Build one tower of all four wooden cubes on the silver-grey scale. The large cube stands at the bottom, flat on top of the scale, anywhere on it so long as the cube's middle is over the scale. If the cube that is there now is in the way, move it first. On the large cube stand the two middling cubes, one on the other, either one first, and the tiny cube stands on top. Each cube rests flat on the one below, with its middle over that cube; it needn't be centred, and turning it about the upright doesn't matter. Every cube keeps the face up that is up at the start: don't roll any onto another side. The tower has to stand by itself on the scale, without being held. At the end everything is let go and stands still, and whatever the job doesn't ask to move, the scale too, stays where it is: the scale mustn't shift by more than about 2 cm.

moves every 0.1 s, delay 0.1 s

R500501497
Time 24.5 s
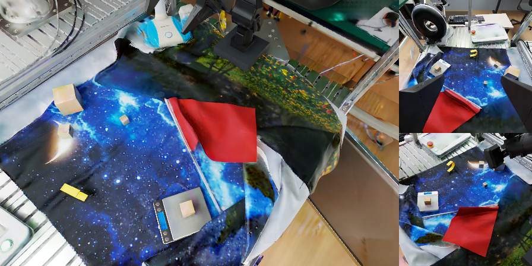C560 R487578353452563439422501562087

R498502490502497500500
R496506481504493500500
R494511470506490500500
R494516460507487499500
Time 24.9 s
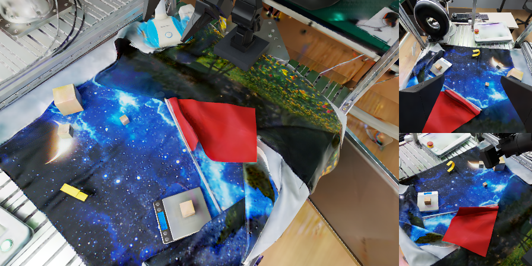C560 R486580348456565438418499557087

R494521453508485499500
R496528447508482499500
R498535444509480499500
R501542441509479499500
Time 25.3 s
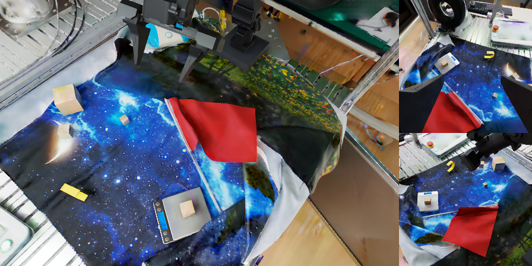C560 R484590329472573438407496537087

R504548441508479499500
R507555444507479499500
R510558447506479499500
R513559453506479498500
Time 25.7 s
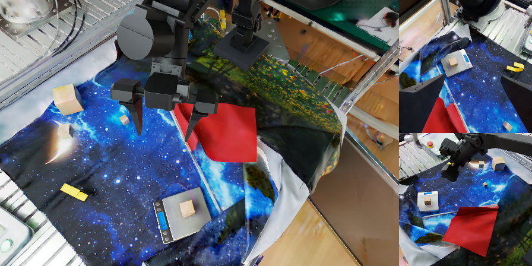C560 R487615304494581442400495504087

R515559460505481498500
R516556466504483498500
R516552473504485499500
R514543479502488499500
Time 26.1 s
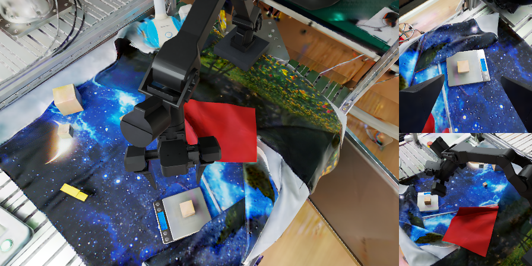C560 R493636291509584447402499482087

R511532486501491499500
R506519492501495499500
R502506497
hold
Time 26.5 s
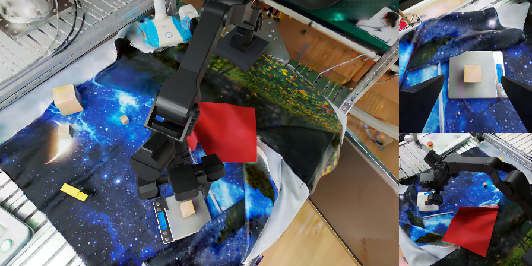C560 R498647287516585450404501471087

hold
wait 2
R499503499500500500476
R500505497500500500476
R500506497500500500489
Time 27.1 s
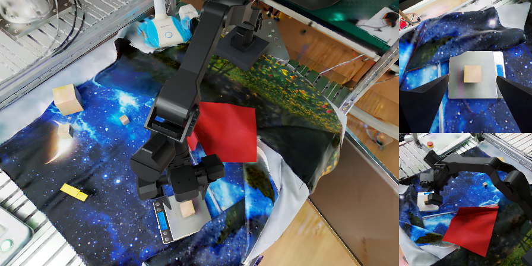C560 R498648286516585450404501471063

R500506498500500500509
R499505498
R500505498
R500505498
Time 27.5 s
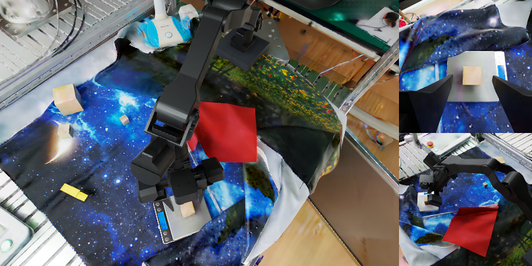C560 R498650286516585450404501470061

R500505498
R500504498500499500500
R500504499
R500504498
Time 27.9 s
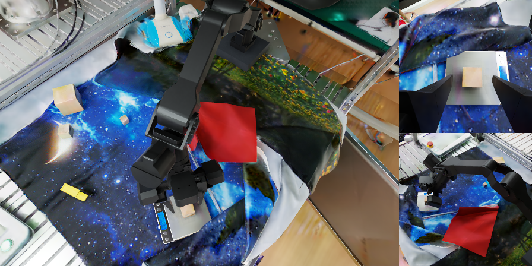C560 R498652285517585450405501470061

R500505499
R500505498
R501505498
R500504498
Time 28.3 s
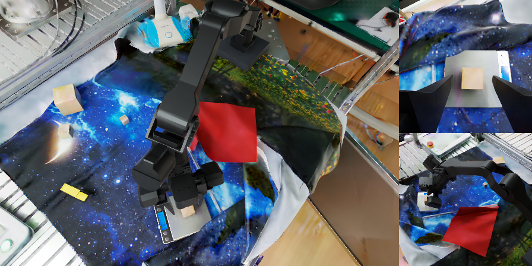C560 R498654284517585450405501470061

R500502499
hold
hold
hold
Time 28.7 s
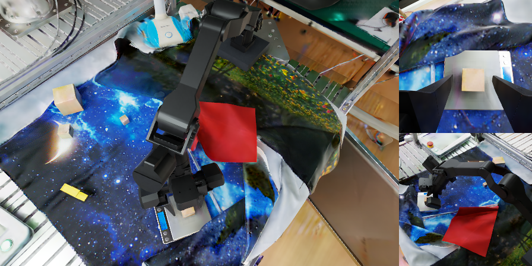C560 R498654284517585450405501469061

R499500500499500501460
R500499500499499501460
R501500500500499500470
R500499500500500500491
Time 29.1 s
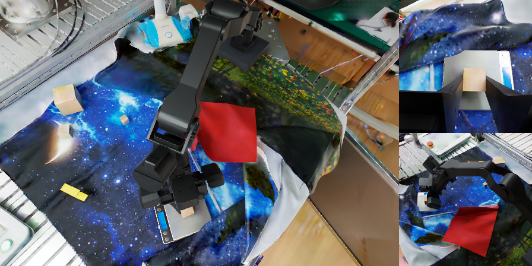C560 R498654284517585450405501469026

R499500500500500500493
R500501500500500500493
R500500500500500500493
R501494501
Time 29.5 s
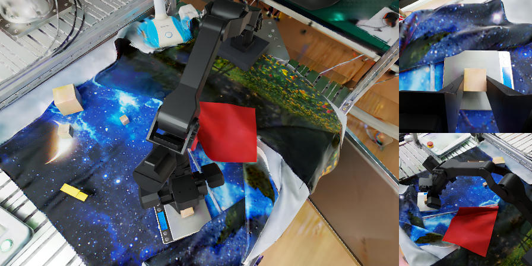C560 R498655284517585450405501469026

R500488500
R500484500
R499490500
R500497500
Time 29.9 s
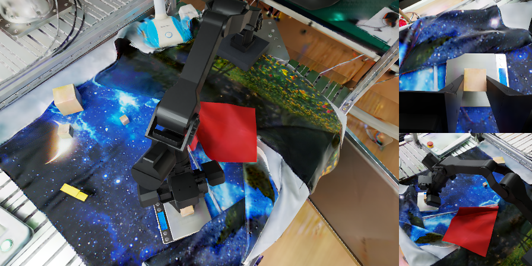C560 R498650284517585450405501469026

hold
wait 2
R498501501500502500490
R493502507501509500490
R486505515502518500490
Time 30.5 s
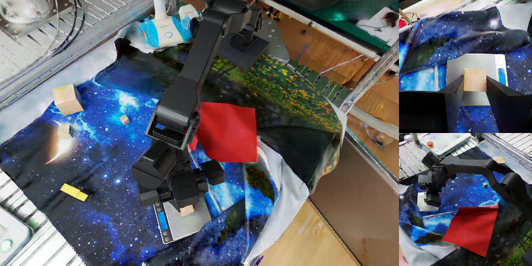C560 R498650285516585450404501471025

R480506523503526500490
R478506529502531500490
R477506535500533500490
R480505537498532500490
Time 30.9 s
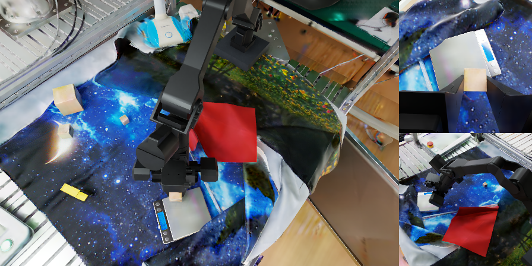C560 R489652296494587451401500512025

R484505536498529500490
R488503530497524500490
R493502520498515500490
R497500508499506500490
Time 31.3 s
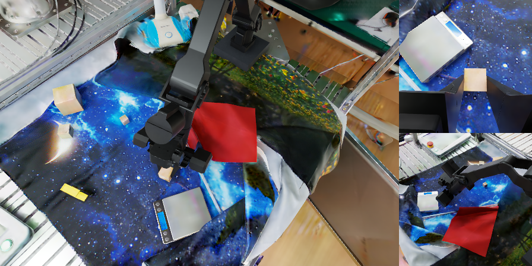C560 R484653307478586453409500542025

R499498502
hold
hold
hold
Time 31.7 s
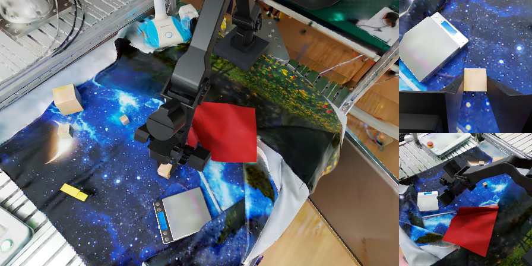C560 R484653308477585453411500545025

hold
R500503500
R500505500
R500506500
R500505500
R500506500
R500505500
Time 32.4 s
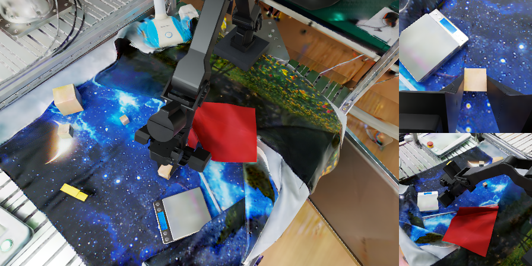C560 R484655308477585453411500545025

R500505500
R500505500
R500505500
R500505500
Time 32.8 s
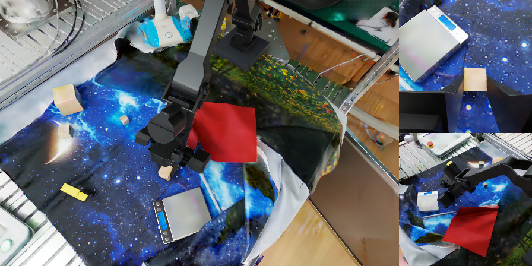C560 R484657308477585453411500545025

R500505500
R500506500
R500504500
R500502500
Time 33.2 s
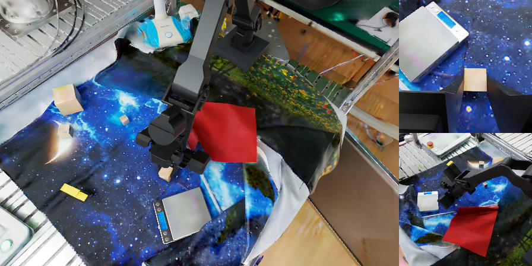C560 R484659308477585453411500545025

hold
hold
hold
R500500500500500500540
R500500500500500500540
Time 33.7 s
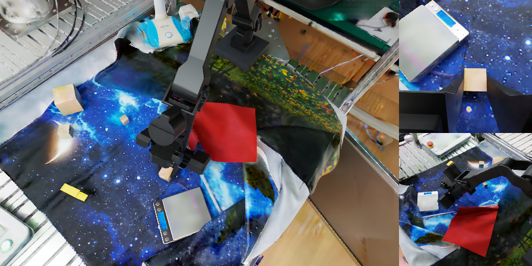C560 R484659308477585453411500545034

R500499500500500500540
R500499500500500500531
R501493502500500500514
R502489504500500500506
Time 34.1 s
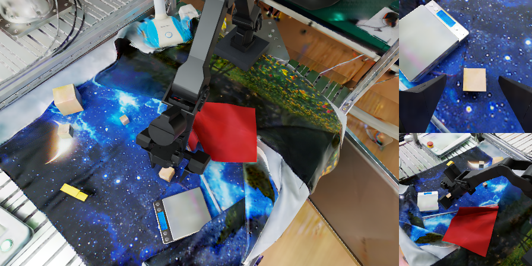C560 R484659309477585454411500545084

R502485504
R502485504
R502485505
R502487504
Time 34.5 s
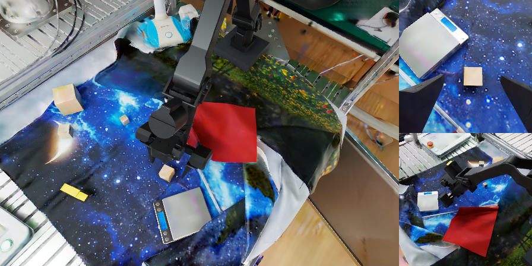C560 R485653310477585453411500545086

R502493502
R501497501
hold
hold
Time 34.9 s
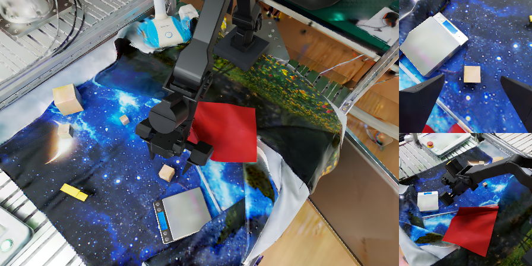C560 R485651311477585453411500545086

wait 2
R491498503500502500500
R463496512500509500500
R429491524500517500500
R401488542500524500500
R388486561500528500500
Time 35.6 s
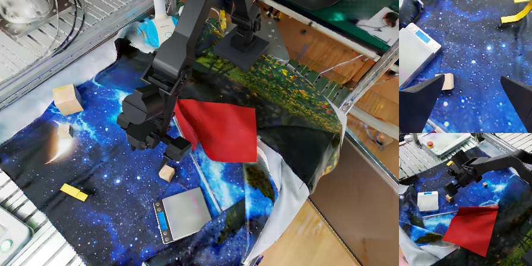C560 R467648317470585457419500558086

R386485579499530500500
R396485590499529500500
R414486591500526500500
R438490578500521500500
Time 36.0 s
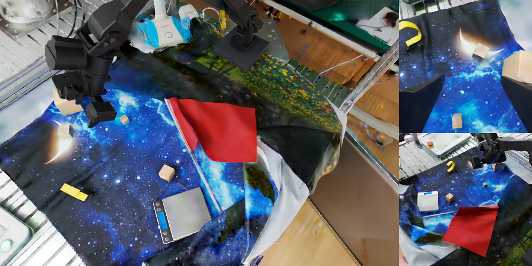C560 R423643348456585472448501585086

R464494551500513500500
R486498521500505500500
R498500502
hold
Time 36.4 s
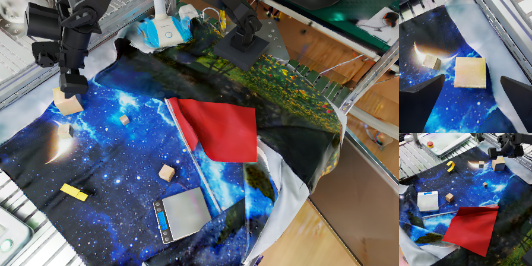C560 R410641366452585480463500593086

hold
hold
hold
R498505500
R497508499
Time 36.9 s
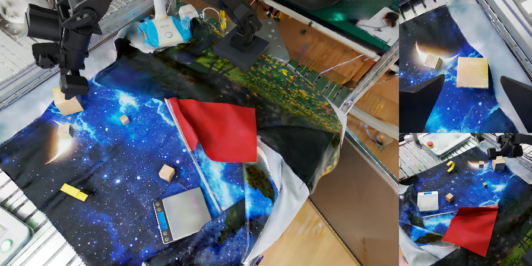C560 R410641365452585480462500593086

R496510499
R497508499
R497507499
R497508500
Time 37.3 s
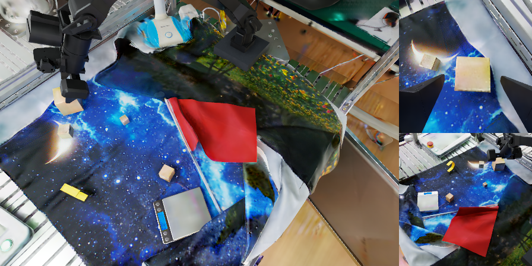C560 R409645365452585480462500593086

R497506499
R498506499
R497504499
R497504500500501500500
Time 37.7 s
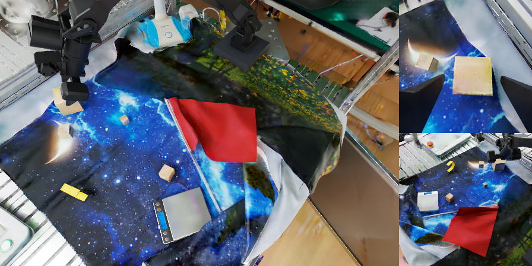C560 R409648365452585480463500593086

R498504499
R499503499
R499504499
R498503499
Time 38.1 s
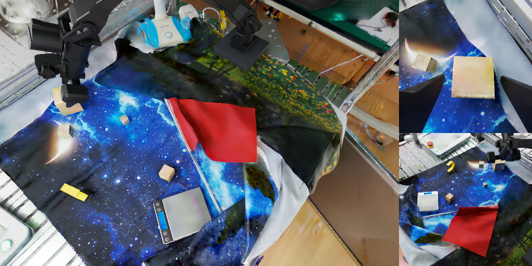C560 R408650365452586480463501593086

R497504500
R498504500
R498503499
R498503499
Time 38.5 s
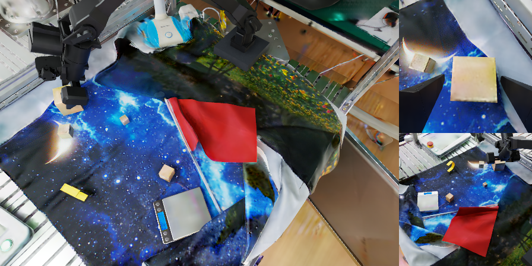C560 R407651365452586480463501593086

R498504499
hold
hold
hold
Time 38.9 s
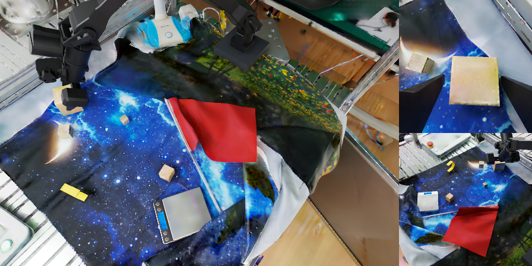C560 R407653365452586480463501593086

hold
R500499500500500501462
R500499500499500501462
R500500501500500500476
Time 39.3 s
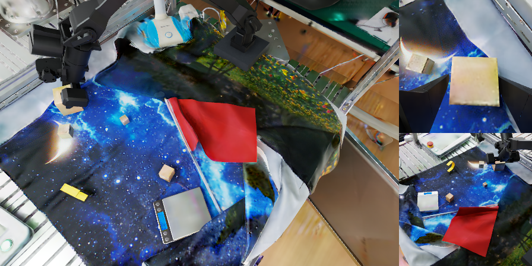C560 R407653365452585480463501593064

R500500500500500500492
R500500500500500500493
R500500500500500500493
R500494500
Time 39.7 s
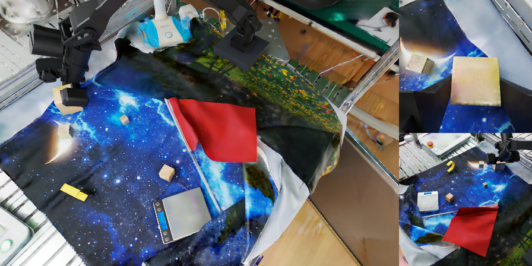C560 R407653365452585480463500593056

R500488500
R500484500
R500483500
R500489500
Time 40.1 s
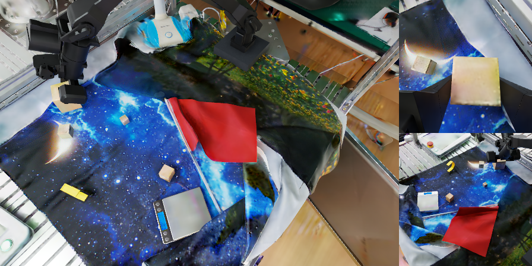C560 R407648365452586480463500593056

R500490500
R500487500
R500484500
R499482500
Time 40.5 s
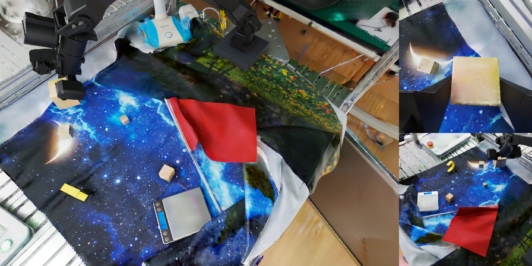C560 R407644365452586481463500593056

R500490500
R500495500
hold
hold
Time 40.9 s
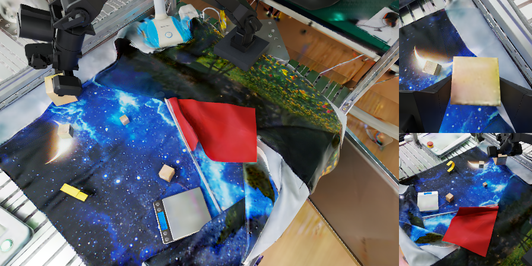C560 R407641365452586480463500593056

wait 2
R503499492500499500490
R513500471500494500490
R529502442500487500490
R548505417500480500490
R566506403500476500490
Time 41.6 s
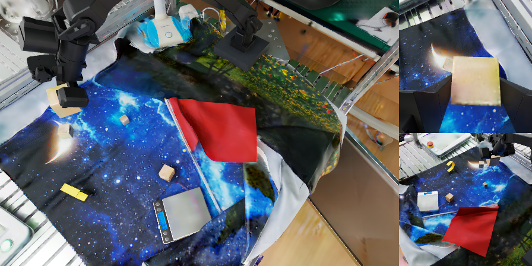C560 R417641345455585474450500586056

R584507398500473499490
R598506399500471500490
R609507407500470500490
R613506420500472500490
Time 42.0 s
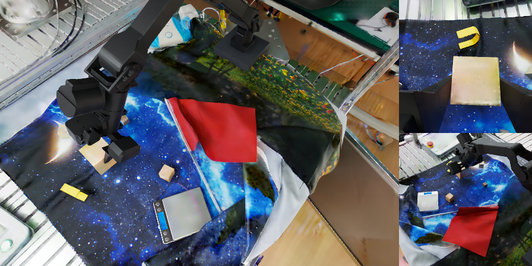C560 R455644306469585458420500560056

R608505436500475500490
R596504453500478500490
R574504470501483500490
R545503484501490500490
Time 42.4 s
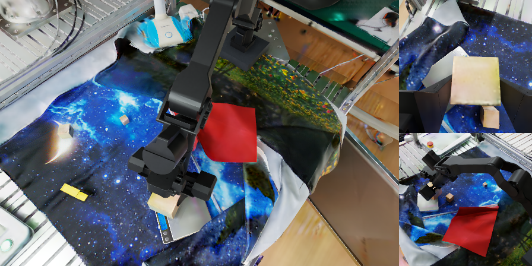C560 R490645287482585451406500535056

R517501494500496500490
R502501499
hold
hold
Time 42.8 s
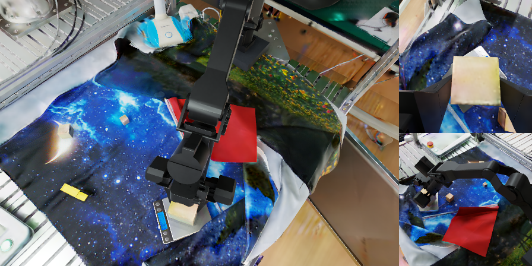C560 R497645284485586450405501530056

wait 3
R500502500
R500504501
R500505500
R500505500
R500505500
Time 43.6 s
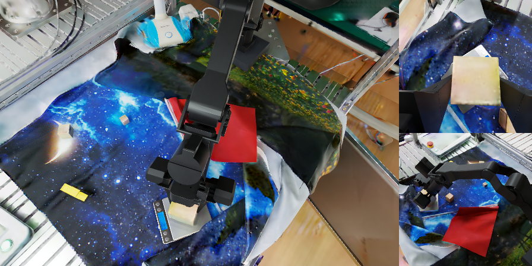C560 R497647284485585450404501529056

R500504500
R500505501
R500503501
hold
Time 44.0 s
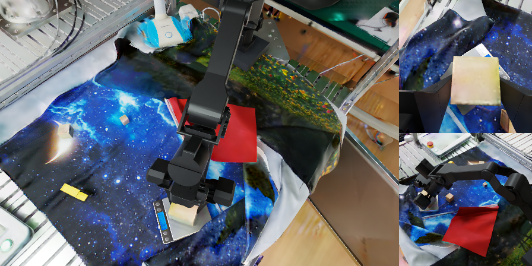C560 R497648284485585450404501529056

hold
hold
R501501500500500500532
R501500500500500500532
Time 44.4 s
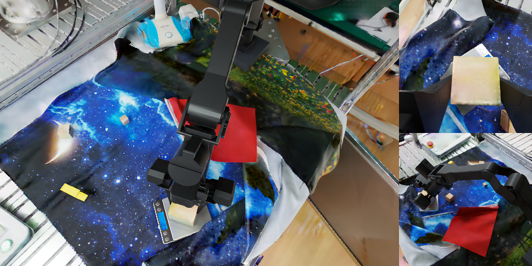C560 R497648284485585450404500530063

R500499500500500500523
R500498500
R501493503
R503491508
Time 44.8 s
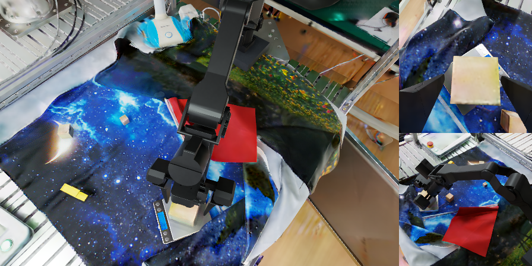C560 R497647284485585450404500529086

R503490510
R503490510
R502492508
R503492509
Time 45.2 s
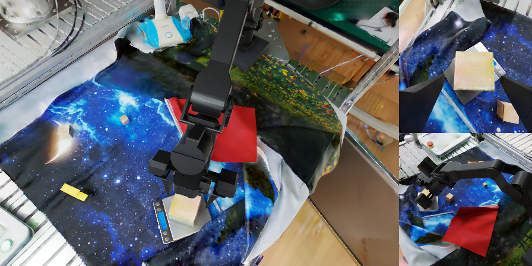C560 R498644288485585450404500529086

R503490509
R503489510
R503489510
R503492508
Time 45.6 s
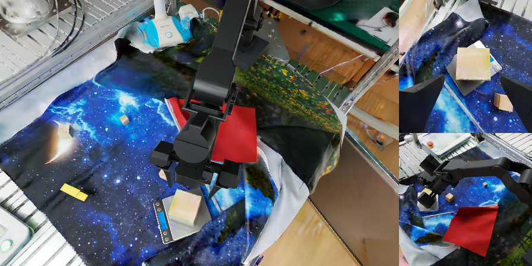C560 R500639292485585450404500529086

R501497504
hold
hold
hold
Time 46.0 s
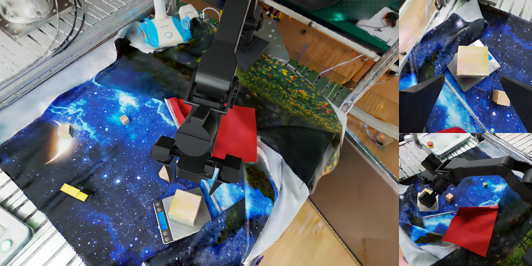C560 R500638293485585450404500529086

R495504505501502500500
R481515517501505500500
R468526530500509499500
R462532540500511500500
R467530541500511500500
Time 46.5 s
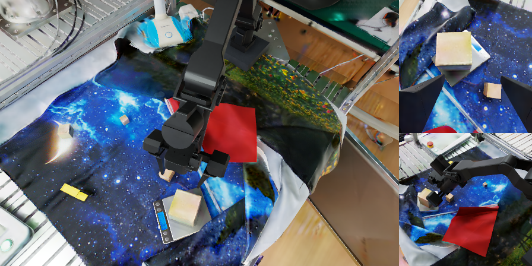C560 R492645301481586452407500537086

R479520529500508500500
R493509512500503500500
R498501502
hold
